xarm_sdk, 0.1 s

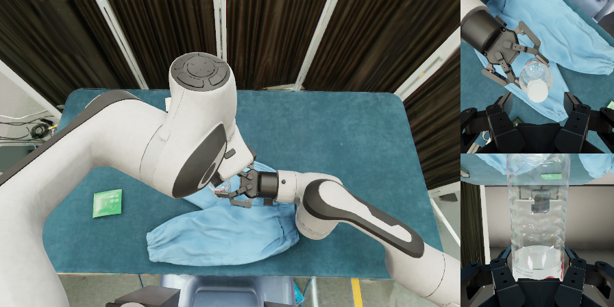R 428 35 183, -4 100 -1, -100 -4 0, 59. L 432 47 307, -2 1 -100, -69 73 2, 66. Camera 250 -14 868, 36 5 -93, 13 -99 0
right.set_servo_cartesian([428.3, 35.4, 183.4, -157.8, 89.4, -65.3])
right.set_gripper_position(591)
left.set_servo_cartesian([432.1, 46.9, 307.4, 178.7, -0.7, -136.6])
left.set_gripper_position(659)

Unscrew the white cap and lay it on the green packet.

right.set_servo_cartesian([430.1, 36.4, 182.7, 0.8, 89.6, 92.5])
right.set_gripper_position(192)
left.set_servo_cartesian([433.4, 42.1, 297.8, 180.1, -0.3, -136.6])
left.set_gripper_position(657)
